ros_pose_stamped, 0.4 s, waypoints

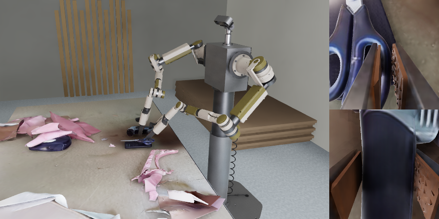R 538 -155 30, 23 -12 -97, -46 -89 0, 40. L 523 -25 44, 59 -29 -76, -46 -89 -1, 9. Camera 1032 1673 881, -32 -88 -34, -94 34 0
right_pose: {position: {x: 0.5380, y: -0.1553, z: 0.0298}, orientation: {x: 0.964, y: -0.234, z: 0.124, w: 0.030}}
right_gripper: {position: 0.0400}
left_pose: {position: {x: 0.5232, y: -0.0254, z: 0.0435}, orientation: {x: 0.911, y: -0.221, z: 0.340, w: 0.076}}
left_gripper: {position: 0.0086}

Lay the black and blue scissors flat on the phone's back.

right_pose: {position: {x: 0.5383, y: -0.1548, z: 0.0220}, orientation: {x: 0.965, y: -0.231, z: 0.124, w: 0.028}}
right_gripper: {position: 0.0000}
left_pose: {position: {x: 0.5217, y: -0.0271, z: 0.0298}, orientation: {x: 0.909, y: -0.228, z: 0.339, w: 0.081}}
left_gripper: {position: 0.0000}
